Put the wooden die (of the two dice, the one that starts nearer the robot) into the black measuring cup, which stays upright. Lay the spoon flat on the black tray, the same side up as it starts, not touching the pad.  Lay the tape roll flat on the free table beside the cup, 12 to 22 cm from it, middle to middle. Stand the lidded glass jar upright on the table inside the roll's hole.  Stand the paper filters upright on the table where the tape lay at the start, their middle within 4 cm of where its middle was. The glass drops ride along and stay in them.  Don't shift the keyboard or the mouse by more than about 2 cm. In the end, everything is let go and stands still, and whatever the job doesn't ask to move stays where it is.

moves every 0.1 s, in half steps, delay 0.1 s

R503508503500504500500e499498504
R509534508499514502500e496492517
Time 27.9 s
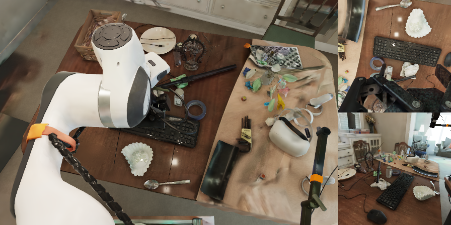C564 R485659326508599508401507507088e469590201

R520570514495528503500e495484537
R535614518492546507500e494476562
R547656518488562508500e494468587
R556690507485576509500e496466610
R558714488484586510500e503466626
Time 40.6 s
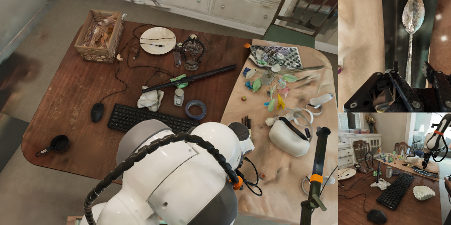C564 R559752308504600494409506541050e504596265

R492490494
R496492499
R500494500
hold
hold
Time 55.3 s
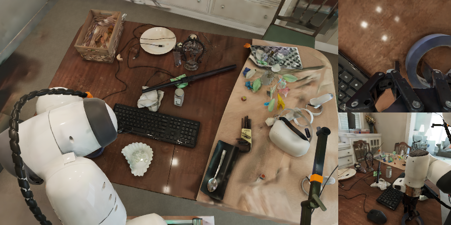C564 R418768342500600500416500446048e448608288

R501496498
R501496498
R501496498
R501496498
R501496498
R501496498
R501496498
R501468498
R501440498
R501420496
R504410488
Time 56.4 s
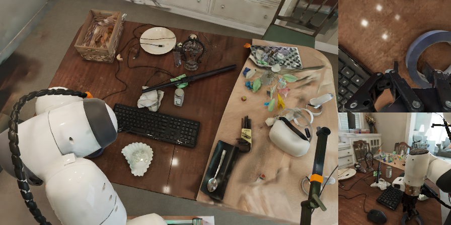C564 R417764344500600502416501446050e449606286

R508430481
R508454478
R509478476
R508492478494502501500
R508496481494502501500
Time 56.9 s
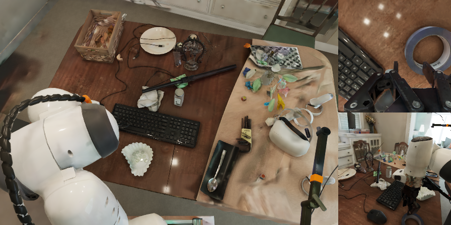C564 R418756344500600503416501446050e452600280

R507496482494502501500
R506494487
R502492491
R501494496
R498496499
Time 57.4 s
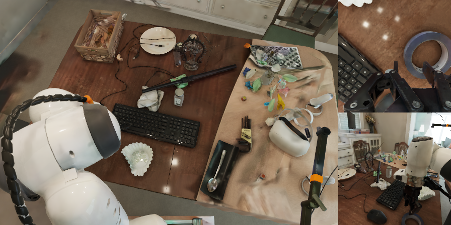C564 R418755342500600500415500447050e452600280

hold
hold
hold
hold
R510500516500502500500e502504507
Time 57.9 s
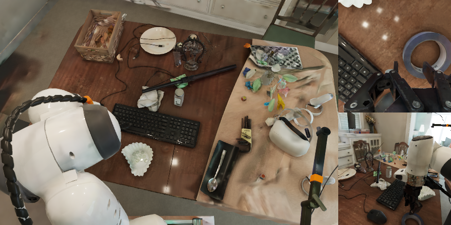C564 R418755341500600500415500447050e453599279

R536494555500512500500e512508517
R578484610500528497500e528516533
R633472669500542497500e548526549
R689462712500556497500e567536564
R648480666501542498500e549536557
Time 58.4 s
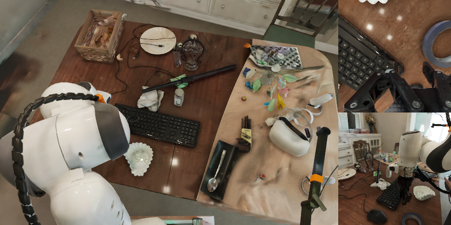C564 R435749359501600500407500463050e459600282

R678482667501546498500e558546565
R710480660498552499500e568554568
R660490624497542500500e550548559
R702478625500546500500e564552557
R724472611500548500500e573554553
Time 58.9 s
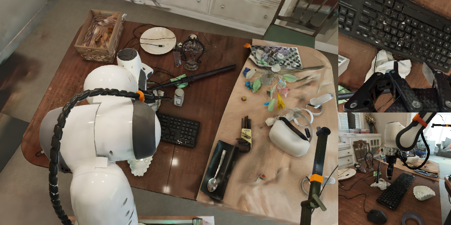C564 R473740384501600500400501493050e473604288

R744466599500550500500e579556548
R729468580499544502500e576554543
R665486556499532502500e558548537
R584506542498518499500e530540532
R525520533498508499500
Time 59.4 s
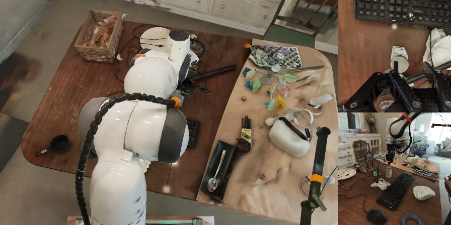C564 R513731394499600501402499519050e484608292

R495524529
R491522524
R498520522
R502518520
R503516515
